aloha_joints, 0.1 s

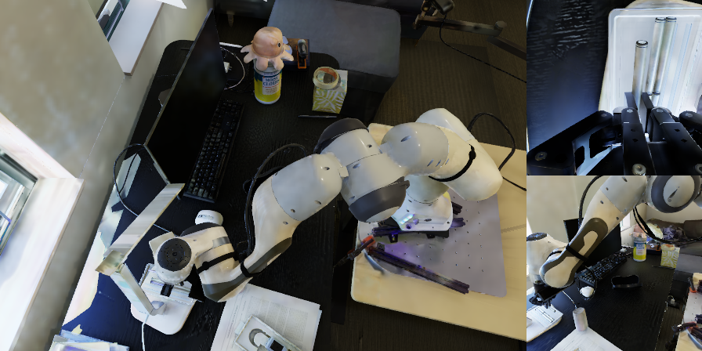R joints 35 54 -4 -79 -7 145 41, 679 392 58, 24 0 -97, 4 100 1, 9. Camera 377 529 1102, 9 -45 -89, -98 -21 1
[0.606, 0.939, -0.075, -1.382, -0.124, 2.530, 0.722, 0.10]

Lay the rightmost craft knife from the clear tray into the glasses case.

[0.612, 0.680, -0.077, -1.686, -0.138, 2.553, 0.701, 0.00]
